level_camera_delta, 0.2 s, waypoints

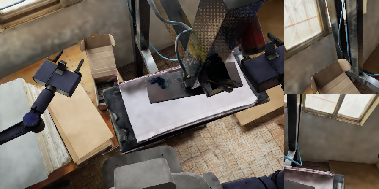R 342 597 370, -20 36 91, 90 -31 32, 82. L -283 815 440, 36 13 92, 91 17 -38, 82. Camera 1273, 0 94 33, 100 0 0

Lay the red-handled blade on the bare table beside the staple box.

R500500500 L512603513455522500500
